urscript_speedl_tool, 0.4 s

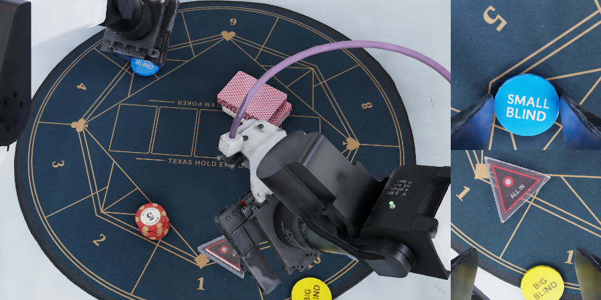R 50 642 302, -45 78 44, 72 3 69, 74. L -129 711 666, 16 82 54, 96 1 -29, 49. Camera 731, 0 83 56, 100 0 0

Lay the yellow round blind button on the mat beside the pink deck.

speedl(in_tool([-0.064, 0.019, -0.054, -0.19, -0.09, 0.22]), a=5) # right
rq_move(37) # right
speedl(in_tool([0.000, 0.000, 0.000, 0.00, 0.00, 0.00]), a=5) # left
rq_move(233) # left
